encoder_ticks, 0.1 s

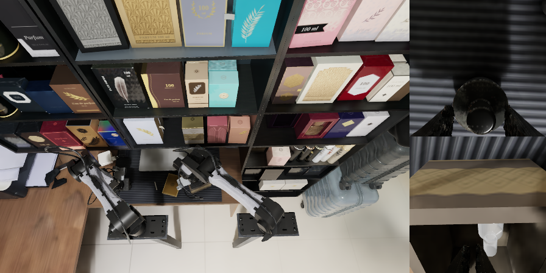R joints 48 190 115 -19 9 -63, 284 36 69, 7 -16 -98, 94 34 2, 8. L joints 45 188 88 25 12 41, 284 452 55, 33 1 -94, 4 -100 1, 43. Camera -111 -24 1339, 47 1 -88, -2 -100 -2
2588,4205,3362,1830,2148,1334,8,2555,4185,3047,2328,2188,2512,43

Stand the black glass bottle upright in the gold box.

2577,4214,3380,1788,2149,1329,0,2555,4185,3047,2328,2188,2512,42
